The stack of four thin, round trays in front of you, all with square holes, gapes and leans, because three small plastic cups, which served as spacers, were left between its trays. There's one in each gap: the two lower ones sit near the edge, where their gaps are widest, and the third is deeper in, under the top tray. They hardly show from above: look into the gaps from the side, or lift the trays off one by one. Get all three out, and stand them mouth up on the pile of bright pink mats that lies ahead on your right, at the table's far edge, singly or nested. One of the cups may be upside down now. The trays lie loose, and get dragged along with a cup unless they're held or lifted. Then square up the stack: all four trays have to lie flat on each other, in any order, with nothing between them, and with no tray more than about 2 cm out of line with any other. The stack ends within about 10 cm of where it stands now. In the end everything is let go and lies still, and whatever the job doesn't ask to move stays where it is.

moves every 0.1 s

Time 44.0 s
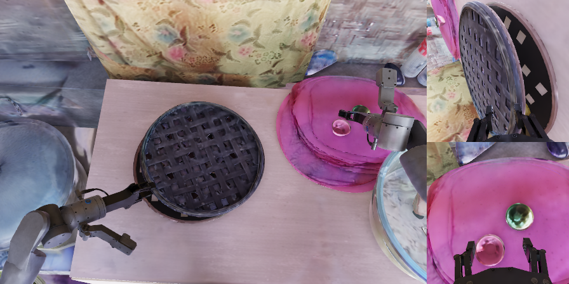C564 R607707375509577563599500485071e618645255 L459712318569555547454584471032e379685214

R442480467501480501500 L485516496515495481514
R442480467501480500500 L488520497513494480509
R442480466500481500500 L490518497510496483500
R442480467500481500500 L494511499504498491500
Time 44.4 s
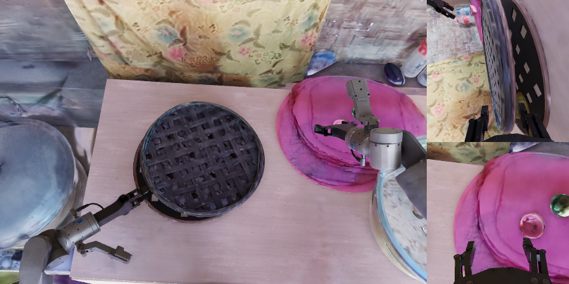C564 R580700360489577562599500517071e622644246 L455716317577523559479597489045e397703197

R442480467501480501500 L497507501500498497500
R443481467501480501500 L499503500
R444481466501481500500 L499503500e494494500
R448481469501482500500 L499503500e492493500
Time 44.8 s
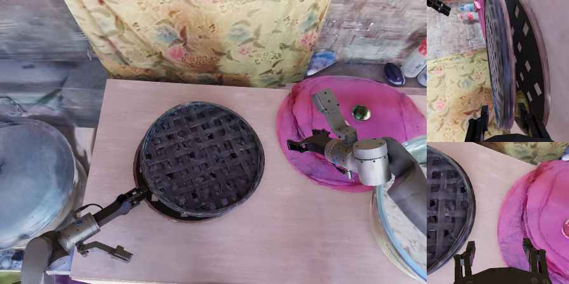C564 R559694348474577558592501540071e623642244 L454716318577521561482598489045e398704197

R451483471501483500500 L500506498
R461487478501487500500 L500504499
R469489483500489500500 L500502500
R484493491500494500500
